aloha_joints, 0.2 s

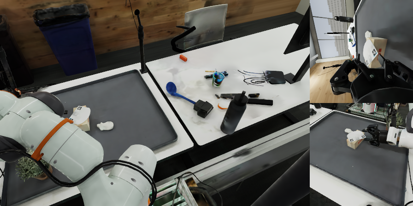R joints 42 58 -6 -71 -43 73 53, 546 172 90, -11 -94 -31, 4 31 -95, 64. Camera -210 -4 880, 62 -26 -74, -39 -92 -1
[0.735, 1.007, -0.110, -1.239, -0.743, 1.274, 0.916, 0.72]

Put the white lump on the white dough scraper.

[0.741, 1.033, -0.107, -1.185, -0.734, 1.240, 0.899, 0.73]
